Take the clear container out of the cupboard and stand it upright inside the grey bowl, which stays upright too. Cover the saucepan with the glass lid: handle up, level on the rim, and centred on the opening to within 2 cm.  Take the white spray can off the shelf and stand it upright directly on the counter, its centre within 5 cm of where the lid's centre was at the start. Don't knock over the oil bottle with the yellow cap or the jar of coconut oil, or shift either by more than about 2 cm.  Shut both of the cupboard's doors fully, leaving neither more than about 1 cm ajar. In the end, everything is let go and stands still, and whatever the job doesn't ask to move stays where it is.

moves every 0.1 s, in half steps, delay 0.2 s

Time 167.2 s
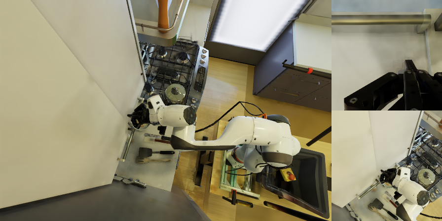C569 R448685314421558520475500403000e613664279

R627498466500502500540
R647502462497502500540
R647506465497500500540
R639510472499500498540
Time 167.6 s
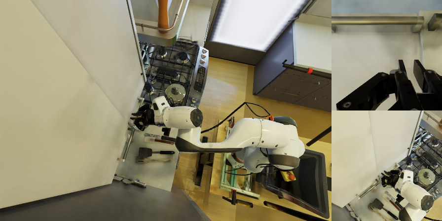C569 R455682311420557521475501403024e620663276

R616516478499498498540
R597522483497498497540
R570526487497498497534
R551526492497498497526
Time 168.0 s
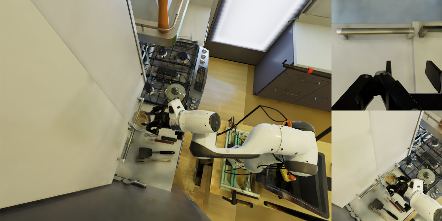C569 R469679307420556522474501404058e633662270

R539526494497496497517
R532524495497496497509
R527522496
R525518495
